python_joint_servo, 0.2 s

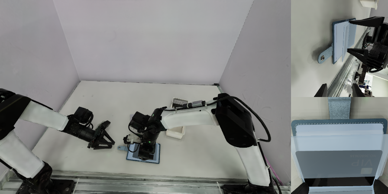R joints 66 126 91 -45 -2 -17, 178 18 20, 3 18 -98, 99 -12 1, 84. L joints -20 90 27 -5 60 -28, 180 180 60, -13 -87 -47, -3 -47 88, 33. Camera -183 19 664, 76 0 -65, 2 -100 2
right.servo_j([1.154, 2.198, 1.591, -0.789, -0.043, -0.300])
right.gripper.move(0.084)
left.servo_j([-0.342, 1.575, 0.475, -0.083, 1.046, -0.485])
left.gripper.move(0.033)

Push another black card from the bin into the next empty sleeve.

right.servo_j([1.129, 2.099, 1.383, -0.504, -0.116, -0.317])
right.gripper.move(0.074)
left.servo_j([-0.459, 1.618, 0.463, 0.196, 0.966, -0.721])
left.gripper.move(0.034)
